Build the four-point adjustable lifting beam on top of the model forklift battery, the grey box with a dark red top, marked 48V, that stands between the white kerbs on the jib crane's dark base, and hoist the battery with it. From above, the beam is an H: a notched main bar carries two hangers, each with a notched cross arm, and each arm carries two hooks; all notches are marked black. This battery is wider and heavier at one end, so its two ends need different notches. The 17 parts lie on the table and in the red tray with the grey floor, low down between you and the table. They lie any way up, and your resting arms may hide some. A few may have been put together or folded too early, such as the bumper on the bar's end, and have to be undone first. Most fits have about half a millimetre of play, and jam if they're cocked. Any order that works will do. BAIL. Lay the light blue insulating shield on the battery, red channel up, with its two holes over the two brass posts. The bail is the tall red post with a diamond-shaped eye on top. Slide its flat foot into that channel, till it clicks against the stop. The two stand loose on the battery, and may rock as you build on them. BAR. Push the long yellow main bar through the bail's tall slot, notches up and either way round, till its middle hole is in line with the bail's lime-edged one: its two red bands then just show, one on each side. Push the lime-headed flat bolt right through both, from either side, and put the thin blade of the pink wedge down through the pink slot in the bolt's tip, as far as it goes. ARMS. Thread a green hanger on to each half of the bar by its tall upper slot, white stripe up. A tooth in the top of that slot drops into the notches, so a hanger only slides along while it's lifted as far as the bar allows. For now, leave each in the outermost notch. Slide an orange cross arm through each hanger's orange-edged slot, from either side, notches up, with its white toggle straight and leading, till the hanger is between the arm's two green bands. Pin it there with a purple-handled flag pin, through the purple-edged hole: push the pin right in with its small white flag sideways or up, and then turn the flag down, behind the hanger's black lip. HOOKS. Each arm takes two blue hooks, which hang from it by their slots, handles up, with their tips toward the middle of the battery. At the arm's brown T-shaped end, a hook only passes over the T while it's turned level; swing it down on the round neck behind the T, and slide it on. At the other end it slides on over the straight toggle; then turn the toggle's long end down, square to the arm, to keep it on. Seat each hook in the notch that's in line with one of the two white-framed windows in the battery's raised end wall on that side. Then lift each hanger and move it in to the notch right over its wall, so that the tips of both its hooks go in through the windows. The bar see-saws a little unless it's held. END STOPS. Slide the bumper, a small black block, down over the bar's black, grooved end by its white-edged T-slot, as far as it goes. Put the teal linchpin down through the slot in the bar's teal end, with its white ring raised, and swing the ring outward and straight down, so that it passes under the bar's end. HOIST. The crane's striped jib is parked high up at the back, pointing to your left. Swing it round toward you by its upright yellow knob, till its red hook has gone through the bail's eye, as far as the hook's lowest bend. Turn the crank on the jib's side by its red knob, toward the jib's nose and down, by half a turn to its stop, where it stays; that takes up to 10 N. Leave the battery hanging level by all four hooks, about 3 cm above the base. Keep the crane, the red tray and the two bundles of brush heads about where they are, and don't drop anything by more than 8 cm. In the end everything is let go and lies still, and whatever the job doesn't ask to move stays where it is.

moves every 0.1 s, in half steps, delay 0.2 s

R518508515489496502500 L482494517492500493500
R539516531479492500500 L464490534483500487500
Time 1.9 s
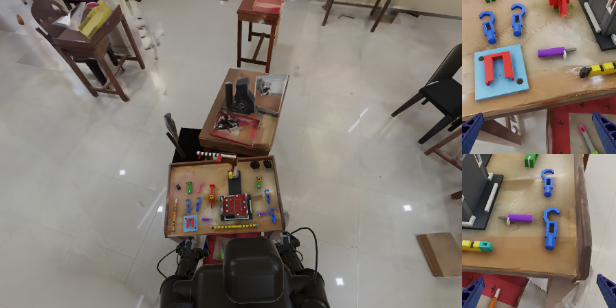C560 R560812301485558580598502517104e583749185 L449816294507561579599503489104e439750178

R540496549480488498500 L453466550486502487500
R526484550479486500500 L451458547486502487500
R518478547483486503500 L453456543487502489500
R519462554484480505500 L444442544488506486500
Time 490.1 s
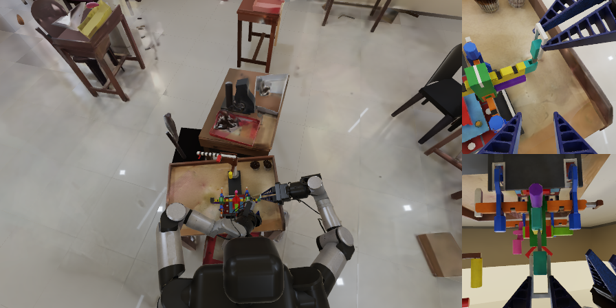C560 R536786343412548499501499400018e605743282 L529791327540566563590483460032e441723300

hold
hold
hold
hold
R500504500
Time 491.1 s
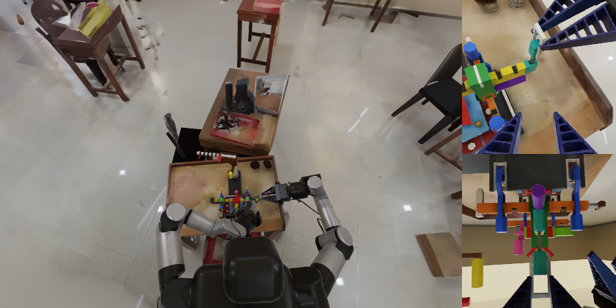C560 R536787344412547499501500400018e604743282 L529791327540566563590483460032e441723300

R502514499
R502516499
R502514499
R502514499
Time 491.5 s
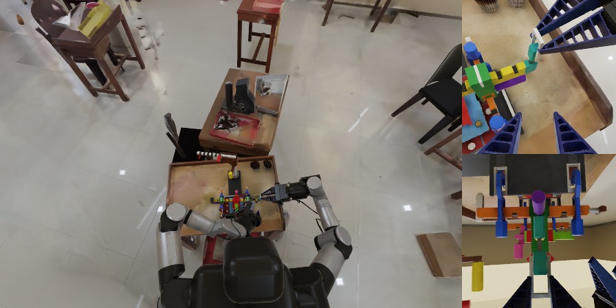C560 R536789344412547499501500400018e603744282 L529791327540566563590483460032e441723300

R502514499
R501514497
R502510499
R502506499
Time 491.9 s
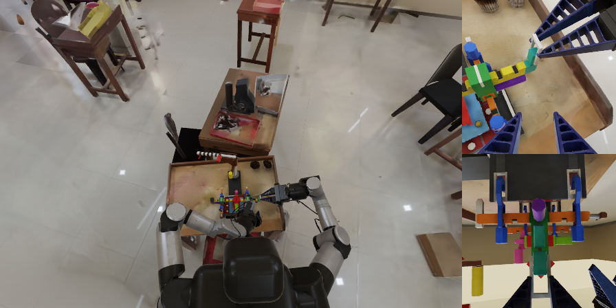C560 R536791344412547499501500400018e602745283 L529791327540566563590483460032e441723300

R502504499
R500504500
R499504498
hold
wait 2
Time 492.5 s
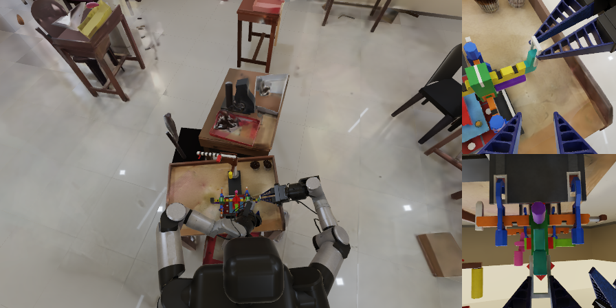C560 R536792344412548499501500400018e602745283 L529791327540566563590483460032e441723300

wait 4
R502500499501500502514
R500500500501500502512
R501498502500500500510
R498496501
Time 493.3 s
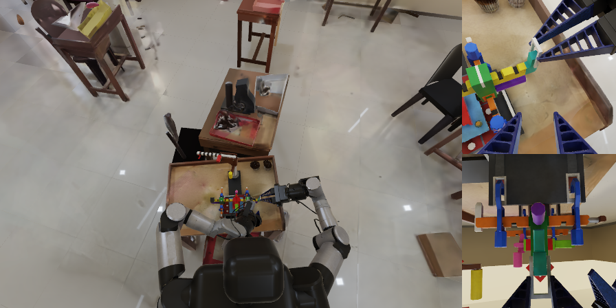C560 R536792343412548499501500400023e602745283 L529791327540566563590483460032e441723300

hold
hold
R513494502
R524486502
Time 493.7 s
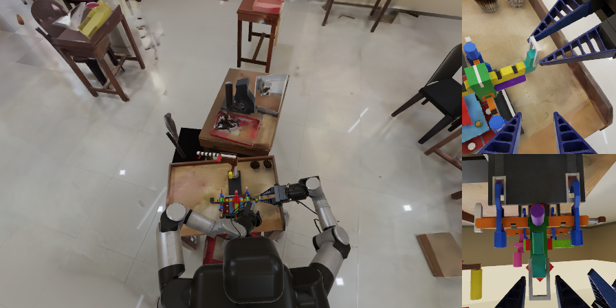C560 R536792343412548499501500400029e602745283 L529791327540566563590483460032e441723300

R541476504
R548472503
R528472505501502486485
R503474505500500472485
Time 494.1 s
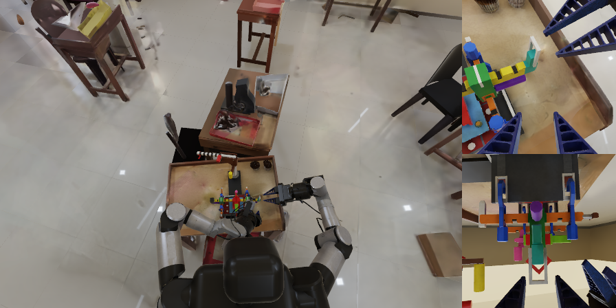C560 R542789343412548498502500400029e604743283 L529791327540566563590483460032e441723300

R474470503503496468491
R458472508502498467500
R458476503504496470500
R468486497504496475500
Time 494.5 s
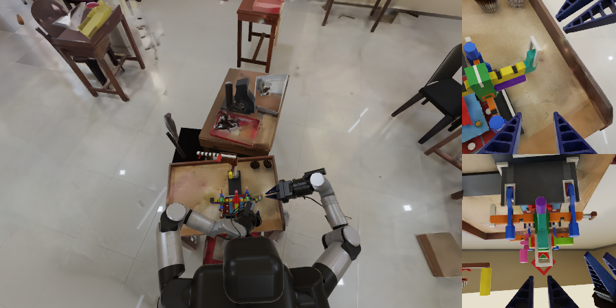C560 R542784345423564499500499400014e609736283 L529791327540566563590483460032e441723300

R480494498501498478500
R486494499502498487500
R488498495501498486500
R492504493500500479500
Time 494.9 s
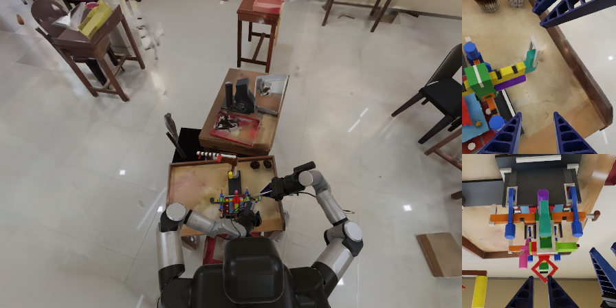C560 R536781345435576499501500400014e609730286 L529791327540566563590483460032e441723300

R489500493501498478500
R493502492501498486500
R500504493501498481500
R509510495499500470500
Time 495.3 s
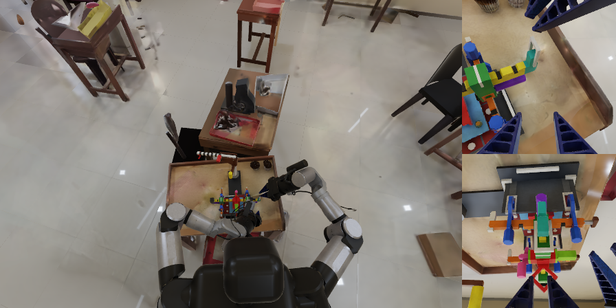C560 R535781344445583500501500400014e608727288 L529791327540566563590483460032e441723300

R502504496501498478500
R496502498502498492500
hold
hold
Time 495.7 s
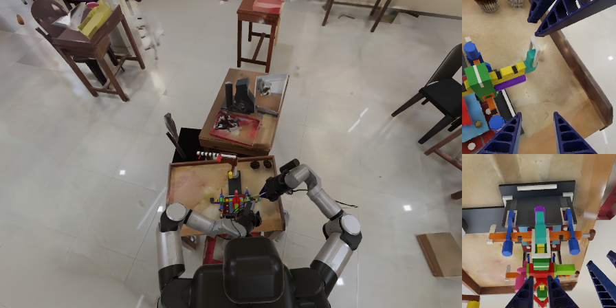C560 R536783344457590500501500400014e606724291 L529791327540566563590483460032e441723300

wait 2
R490514499
R481526499499500498500
R479538496
R483540498
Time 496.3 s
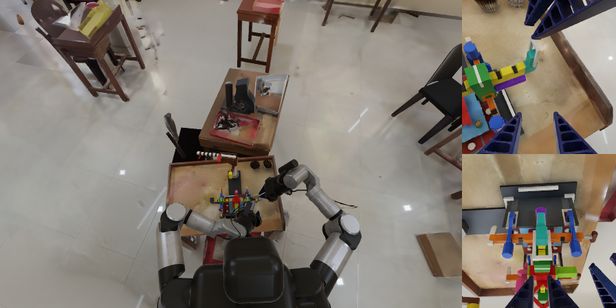C560 R534784344458591500501501400014e605725291 L529791327540566563590483460032e441723300

R503524498
R520508498
R526498501
R525496499
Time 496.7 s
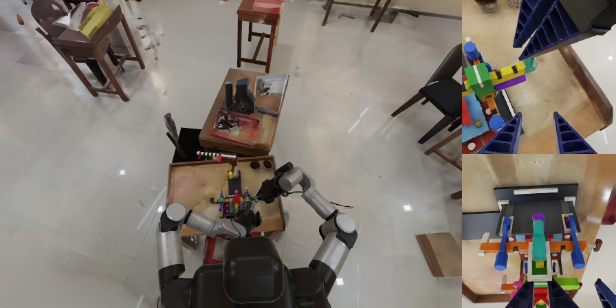C560 R533790343458591500501500400014e604727291 L529791327540566563590483460032e441723300

R526500501
R528504500
R525508499
R525510499
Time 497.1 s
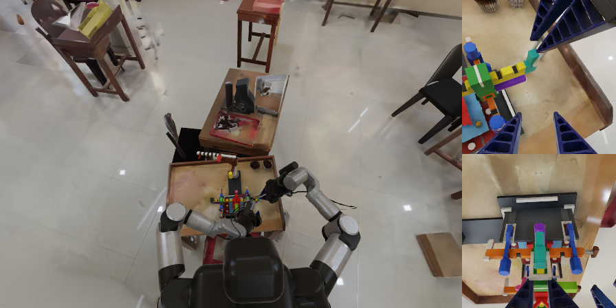C560 R537790344458591500501501400014e606727290 L529791327540566563590483460032e441723300

R521514500
R519518501
R514520501
R512522500
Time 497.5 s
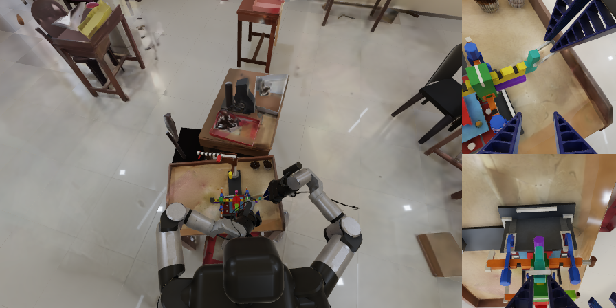C560 R542792344459591500502500400014e607727288 L529791327540566563590483460032e441723300

R507524500
R503528498
R499528498
R496528498
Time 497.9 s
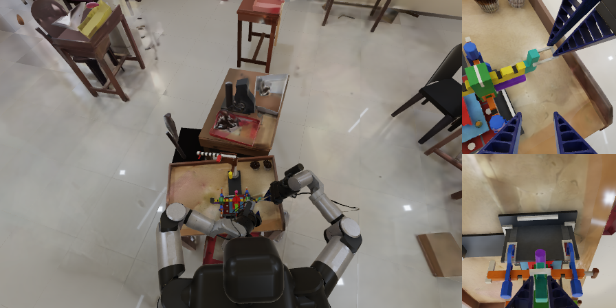C560 R544796344458591500501501400014e607729287 L529791327540566563590483460032e441723300

R489524497
R485522497
R480516498
R480514498
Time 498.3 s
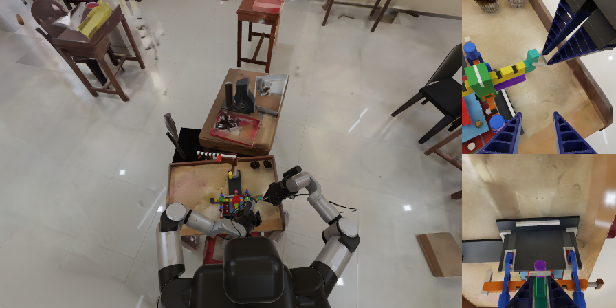C560 R542801344458591500501501400014e606732288 L529791327540566563590483460032e441723300

R478508499
R478504499
R487500501
R496500500
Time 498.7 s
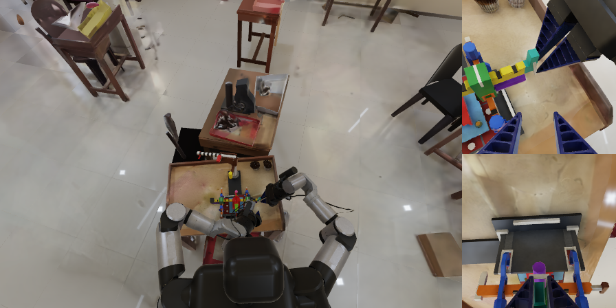C560 R538803344459591500501500400014e604733288 L529791327540566563590483460032e441723300

R514500501
R530500499
R532486500
R523472500
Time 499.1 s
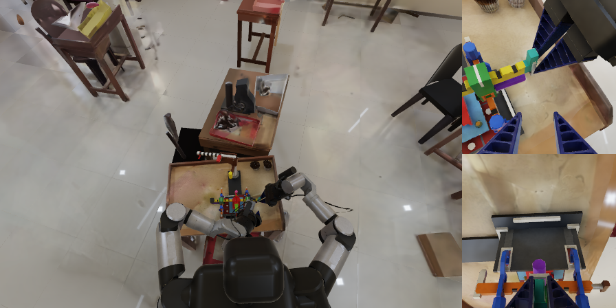C560 R539803344458591500502500400014e604733289 L529791327540566563590483460032e441723300

R519466501
R519466501
R519466501
R518464503
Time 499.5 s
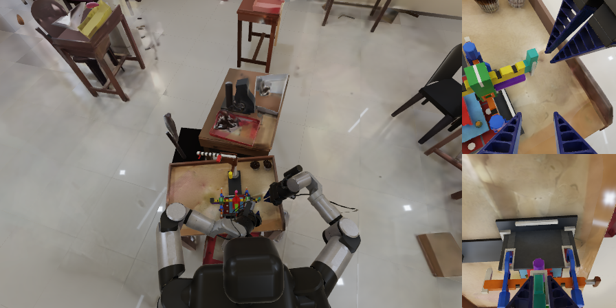C560 R544798343459591499501500400014e607730287 L529791327540566563590483460032e441723300

R511478503
R503492501
hold
hold
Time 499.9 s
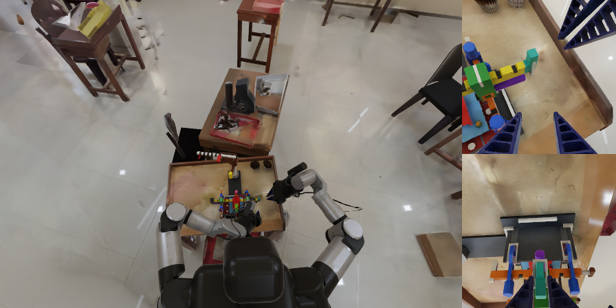C560 R547793344459591500501500400014e609728287 L529791327540566563590483460032e441723300

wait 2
R502490520510488497522 L483488514508504498500
R502484540519478493522 L465474527515506498500
R492488546526476492513 L443484514521508500500
R487500538526474489500 L437494495525512499500
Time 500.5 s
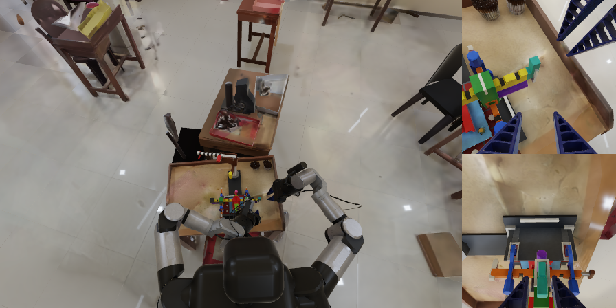C560 R547792346460592502507505400029e608727288 L527788330542563566589484458032e438723299

R484504528525474490500 L429514474524512502500
R482504524521476492500 L433516465526512501500
R487506517515484494500 L449518467517508502500
R484506516517484493500 L446522466517508502500
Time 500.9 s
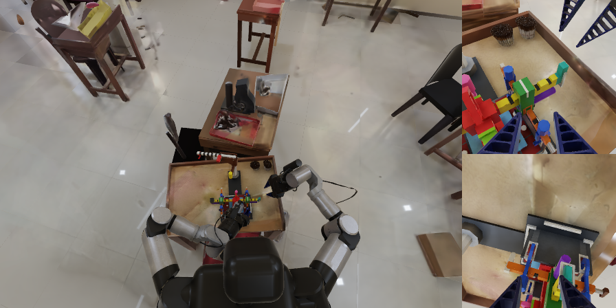C560 R545792354465593512526522406036e605727291 L515786330548548574585494448032e424724294

R483506519520478491500 L443516466524510502500e428546435
R483504514517482493500 L445530465516506504500e433546432
R483504514517482493500 L448524465517506502500
R479506516520478491500 L442520464526510501500
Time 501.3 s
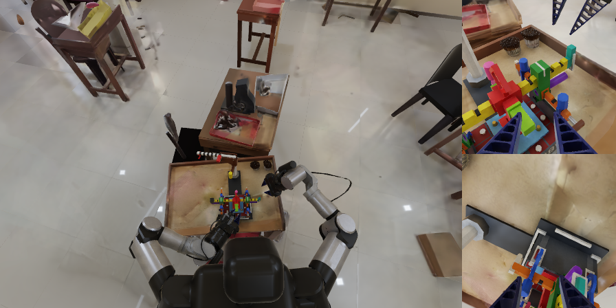C560 R542793357468593519539531413036e603727292 L505788324553536577581504442032e411731284

R482504513514482492500 L447526468518506503500e452520433
R481504511516482491500 L448526470519506505500e454520427
R479504516522478490500 L442516471527510503500
R482504508515482494500 L452524477516506504500
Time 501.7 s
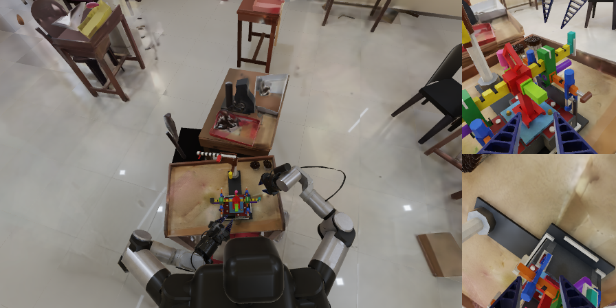C560 R539794361470592526552538424036e602728293 L495790317558522578578515439032e402735272

R482502508515482494500 L454520476518506503500e478510450
R477502516522476490500 L449510472531510501500e479514443
R469502514525472488500 L430524467533510504500
R470500513525472488500 L434516469533510502500
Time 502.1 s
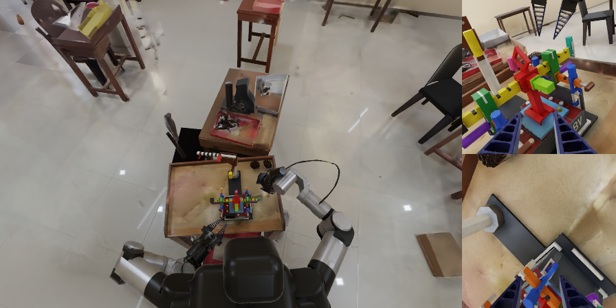C560 R536794363472590534564544437036e601728293 L486791312563508577573526437032e396737262

R468498509525472488500 L458514480518506503500
R468496509525472488500 L487512494e492508470
R469494506525472488500 Le492506466
R470492508525472488500 L494502501
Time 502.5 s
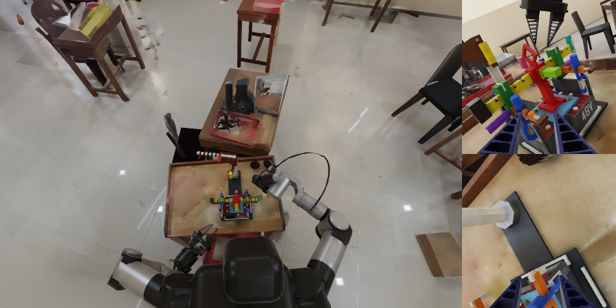C560 R530794366472585545579547460036e600729293 L477794307568496573569538438032e395740256

R468490505525472488500 L496502500
R468488505525472488500
R467486503525472488500
R468484500526474489500 Le497506479
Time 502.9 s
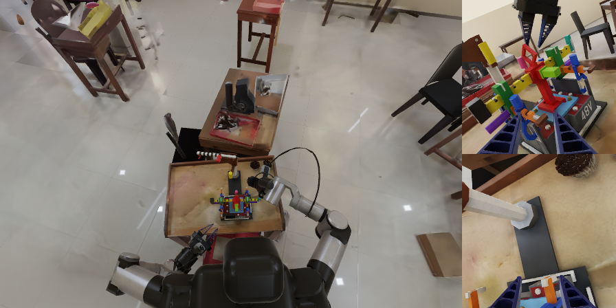C560 R524792368470578555589544486036e599730294 L477794307568496573569538438032e394740252

R467482498526474489500 Le496506477
R470482496526474489500
R470480496529474490500
R469480495529474490500
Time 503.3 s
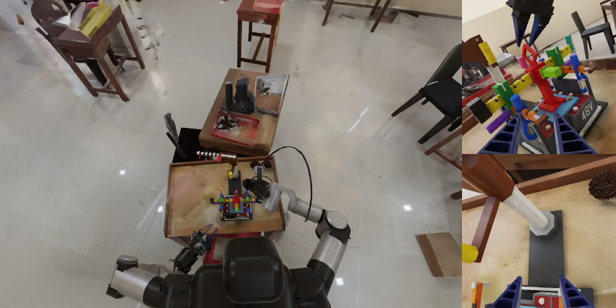C560 R518788369465569563592537511036e599731293 L477794307568496574569538439032e393740250

R470478492527476491500
R471474494530478492500
R470474492530478492500
R470476487528478493500
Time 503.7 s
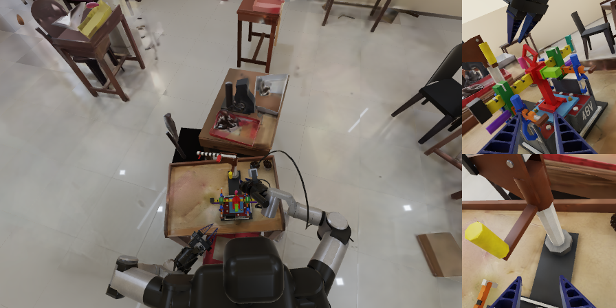C560 R512782369457557570590526534036e600732292 L476794307568496573569538439032e393740250

R482486492519486496500
R486490492515490498500
R483484494519490496500
R480484493519490496500
